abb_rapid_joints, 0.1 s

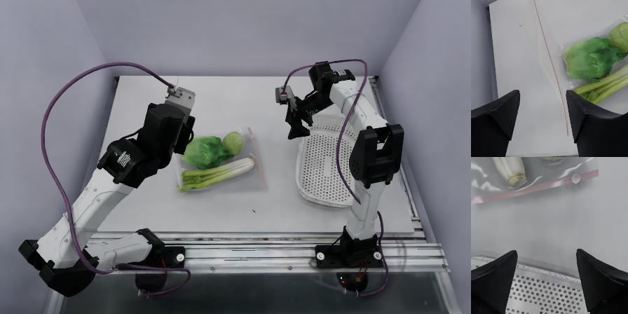R joints 11 117 107 -71 -42 -75, 394 -136 155, -2 69 -73, 100 0 -2, 69. L joints -40 59 78 -55 -35 -1, 257 220 331, 87 2 -49, -16 -94 -31, 55. Camera -196 51 972, 50 -1 -86, -1 -100 0
T_ROB_R: MoveAbsJ [10.9,116.7,106.6,-70.7,-42.5,-75.1], vmax, fine, tool0;
T_ROB_R: g_MoveTo 69.1;
T_ROB_L: MoveAbsJ [-39.7,59.4,77.8,-55.0,-34.9,-1.5], vmax, fine, tool0;
T_ROB_L: g_MoveTo 55.2;

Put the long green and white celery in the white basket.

T_ROB_R: g_MoveTo 69.5;
T_ROB_L: MoveAbsJ [-39.6,59.5,77.8,-54.0,-33.7,-1.9], vmax, fine, tool0;
T_ROB_L: g_MoveTo 56.0;
